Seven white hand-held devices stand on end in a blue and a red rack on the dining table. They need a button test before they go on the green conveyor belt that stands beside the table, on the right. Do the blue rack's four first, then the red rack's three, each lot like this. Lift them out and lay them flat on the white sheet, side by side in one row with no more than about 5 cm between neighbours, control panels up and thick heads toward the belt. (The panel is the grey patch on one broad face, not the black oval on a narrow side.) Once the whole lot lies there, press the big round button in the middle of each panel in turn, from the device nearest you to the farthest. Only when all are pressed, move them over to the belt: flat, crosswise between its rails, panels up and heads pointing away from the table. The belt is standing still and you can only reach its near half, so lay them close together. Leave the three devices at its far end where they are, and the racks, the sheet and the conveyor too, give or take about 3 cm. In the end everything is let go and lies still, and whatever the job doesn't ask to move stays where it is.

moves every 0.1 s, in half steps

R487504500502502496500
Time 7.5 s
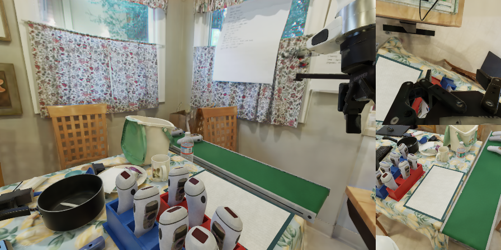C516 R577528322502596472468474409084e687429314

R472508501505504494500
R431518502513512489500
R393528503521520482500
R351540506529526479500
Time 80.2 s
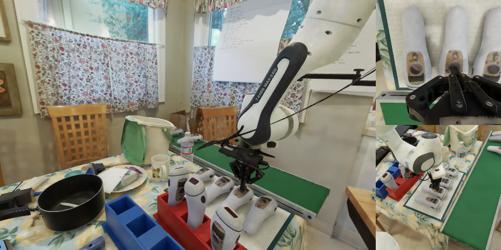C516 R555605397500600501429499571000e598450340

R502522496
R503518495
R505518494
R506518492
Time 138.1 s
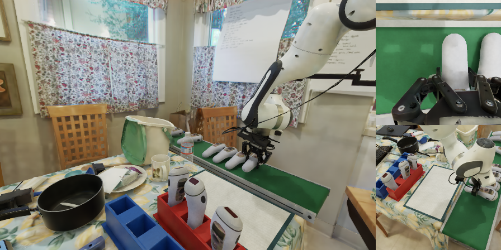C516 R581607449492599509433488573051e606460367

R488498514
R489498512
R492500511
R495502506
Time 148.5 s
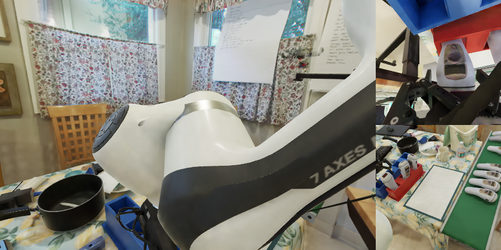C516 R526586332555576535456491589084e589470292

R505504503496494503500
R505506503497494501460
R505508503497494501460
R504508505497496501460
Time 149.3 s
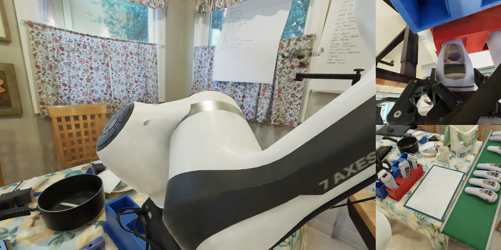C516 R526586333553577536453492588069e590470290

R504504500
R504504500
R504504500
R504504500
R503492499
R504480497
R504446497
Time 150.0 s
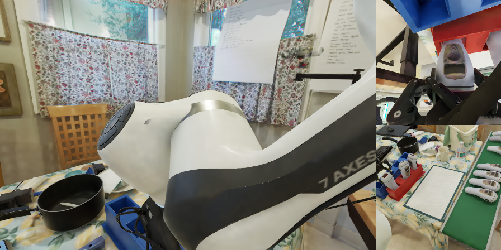C516 R526586333553577536452492588069e590469289

R504410497e528456494
R504364497e540436496
R506330497
R520330508489502503490
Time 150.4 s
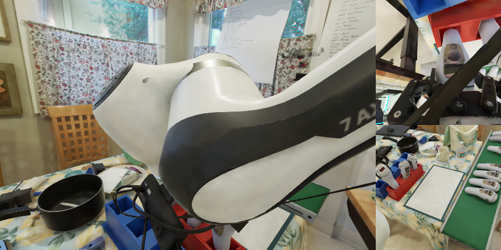C516 R525572333552578536452492587069e594464288

R536340526479502505490
R571388558464502508490
R600430581451500513490
R620488599441496523490
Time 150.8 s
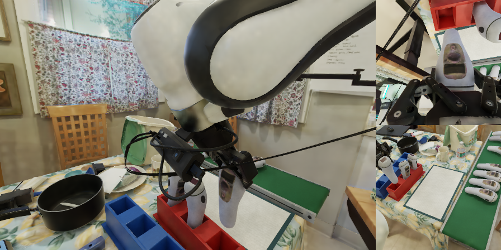C516 R531558343548585523452503588069e603449296

R630528601431494532490
R633552594428494544490
R628560587426494552490
R621558583430492561490
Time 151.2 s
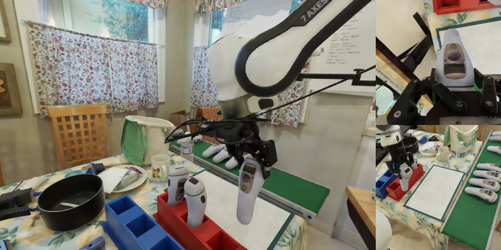C516 R550569362530595495447522582069e613436313

R607552576436492566490
R569526549454494553490
R550522542461494554490
R517508524472494544490
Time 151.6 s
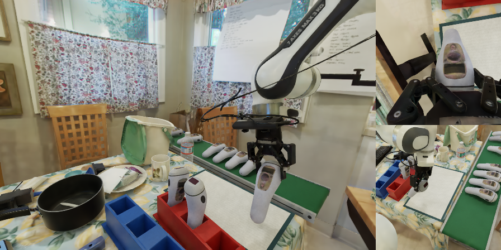C516 R567578373506596471439526575069e618432327

R518518534471494551490
R513514536478496543490
R515532541475496552490
R506530532479496545490
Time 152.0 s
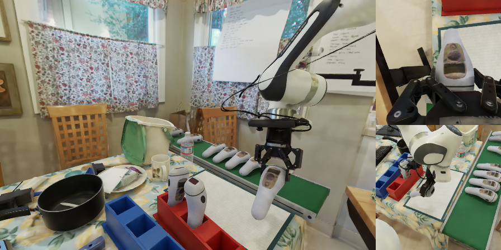C516 R572583378484591461433519571069e618434334

R506548532473496556490
R496540525477496544490
R484566521476496555490
R473590517475496566490
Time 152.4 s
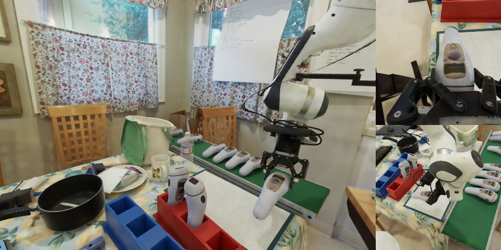C516 R576591380463579452429509570069e611441345

R466606514477498562490
R472618515479498550490
R472598515485498533490e458618602
R463570510488496519490e475586570
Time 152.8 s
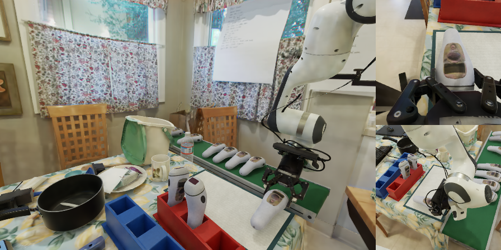C516 R578608381447566447428498570069e602457360

R456532506491496513490
R453500507492498511490
R455482508492498511490
R462478507493500510490
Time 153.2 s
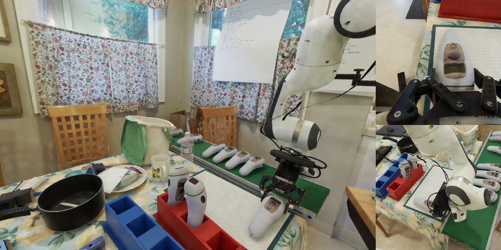C516 R576613381447566446427497568069e600463363

R468478506493500510490
R470478505491502509490
R476482503492502507490
R485486503494502503490
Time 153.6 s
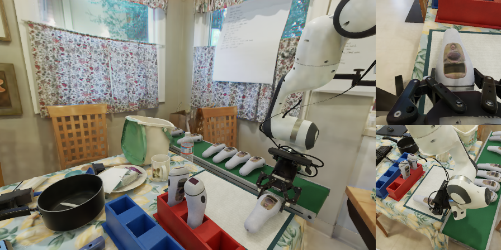C516 R573611382444562445427496569069e601463364

R493492501
R499496497
R501496494
R503498495
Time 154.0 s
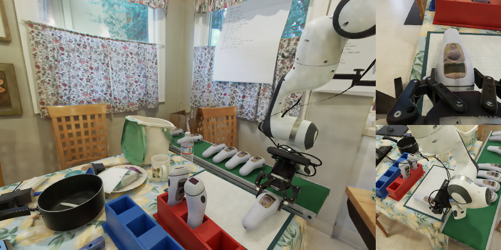C516 R572610382444561445428497569069e601463365

R503498495
R503498499
hold
hold
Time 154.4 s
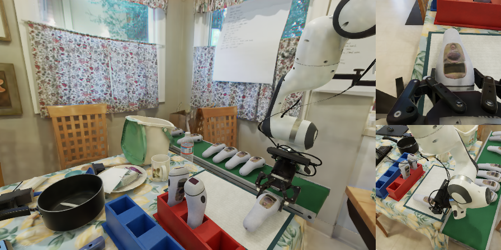C516 R572610382444561444428497569069e601463365

hold
R501506503
R504514505501500498490
R505520507500500496490
R507526508
R507528508
R507528508
R508526506
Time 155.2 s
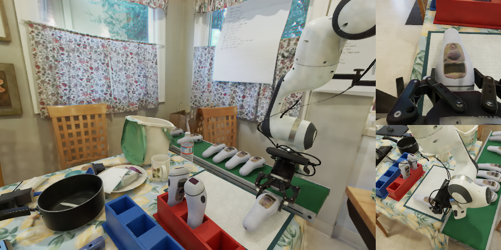C516 R572611382445562444428498569069e601463365

R506524505
R506522505502498496515
R504520505502500496515
R504520505502500496515
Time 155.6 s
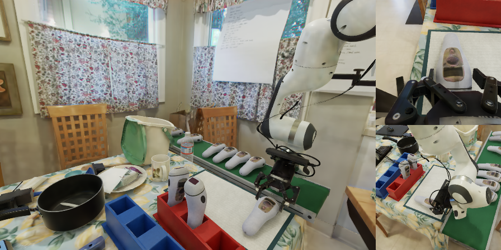C516 R572612383445562444428498569078e601464365

R505516503501500498510
R504514502
R502510501
R500506500
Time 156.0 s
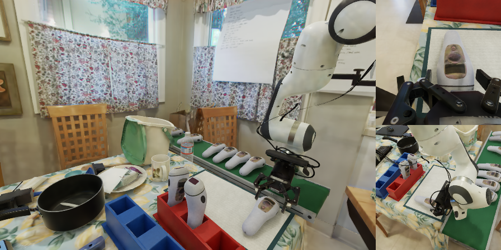C516 R573614383446562444427499569084e600465366

hold
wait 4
R512484511
R526470523
R525460522
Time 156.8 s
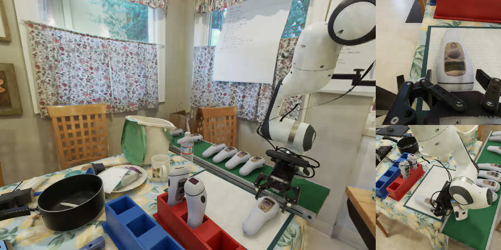C516 R574614384446563444428499569084e601465366

R521450516
R512420504
R506396492
R492360485498494499500
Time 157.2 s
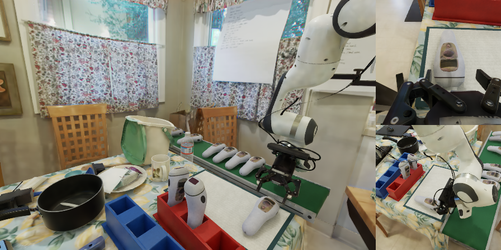C516 R575607388446564445428497569084e604460365

R478332477499492497500
R441324469506480492500
R412326461515472488500
R378358457524456483500
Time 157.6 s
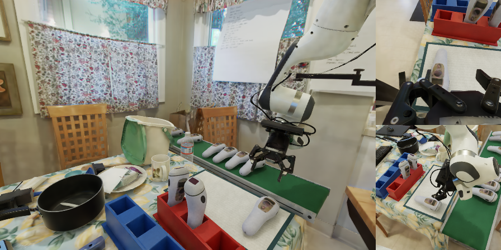C516 R566585388453568443421496561084e610446354

R358388453531446480500
R348424459535438480500
R345454469536434483500e458514451
R345476478537434485500e438536468
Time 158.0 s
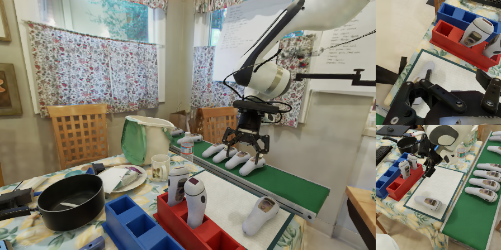C516 R541571382475580446406493533084e610441342

R345486485535434489500
R345494494534432491500
R342498496535432493500
R345498494534430495500
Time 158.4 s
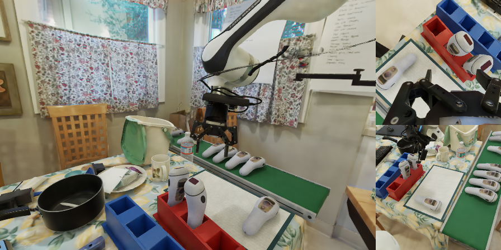C516 R517566380491590457401489499084e602447339

R348498493536430496500
R377500494537432499500
R402502498536432501500
R444518500529444501500
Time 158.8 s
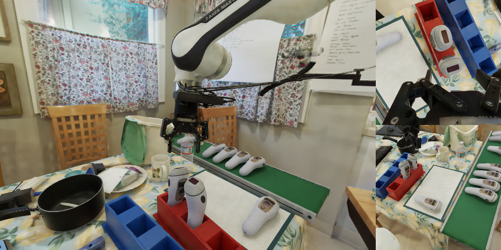C516 R497564378499596472406489467084e593456336

R471528503524454501500
R491538504516468499500
R503540504511478497500
R506530501507486495500
